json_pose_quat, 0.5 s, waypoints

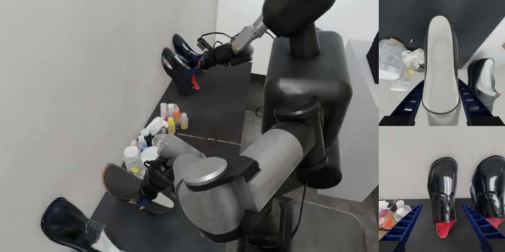R 451 -416 184, 88 0 -47, 0 -100 0, 102. L 409 298 137, 52 8 -85, -14 99 1, 71. Camera 122 687 922, 20 -67 -71, -96 -29 0
{"right": {"position": [0.451, -0.416, 0.184], "rotation": [0.002, -0.856, 0.000, -0.516], "gripper": 0.102}, "left": {"position": [0.409, 0.298, 0.137], "rotation": [0.275, -0.066, 0.959, 0.023], "gripper": 0.071}}

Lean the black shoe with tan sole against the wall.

{"right": {"position": [0.429, -0.416, 0.226], "rotation": [0.002, -0.857, 0.001, -0.516]}, "left": {"position": [0.475, 0.318, 0.142], "rotation": [0.365, -0.010, 0.931, 0.007], "gripper": 0.030}}
